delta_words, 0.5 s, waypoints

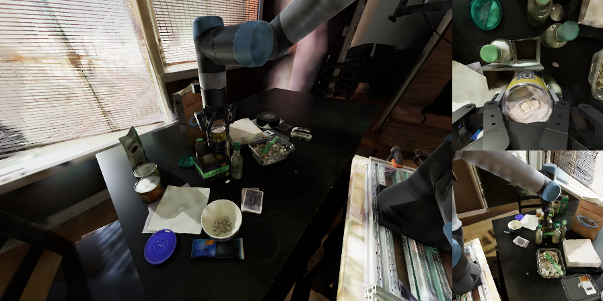R -38 258 452, 1 100 -2, 90 0 44, 50. Camera 463, -2 59 80, 100 4 0

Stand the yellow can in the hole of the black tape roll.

R right 22 up 125 away 18 tipaway 1 tipleft 1 close 40
